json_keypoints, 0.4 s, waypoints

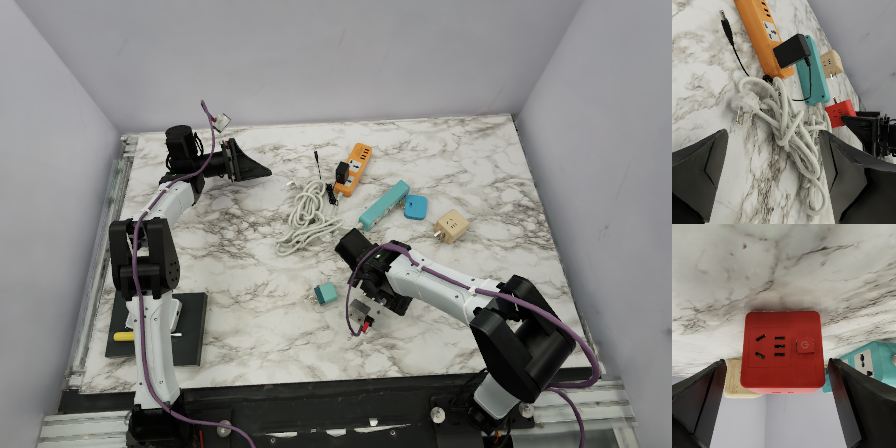R 307 -164 47, 27 -20 -94, 58 81 -1, 86. L 569 135 90, 24 -96 -11, -55 -23 80, 75. Camera -3 -21 889, 45 -1 -89, -6 -100 -1
{"right": {"points": [275.0, -139.5, 160.2, 276.2, -206.4, 47.5, 337.8, -120.7, 46.7]}, "left": {"points": [539.4, 251.0, 103.3, 542.5, 124.3, 127.4, 594.8, 146.5, 51.9]}}

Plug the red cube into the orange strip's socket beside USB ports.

{"right": {"points": [280.6, -141.4, 147.7, 286.8, -203.2, 34.4, 341.3, -124.5, 34.8]}, "left": {"points": [539.3, 250.9, 103.4, 542.5, 124.2, 127.5, 594.8, 146.5, 51.8]}}
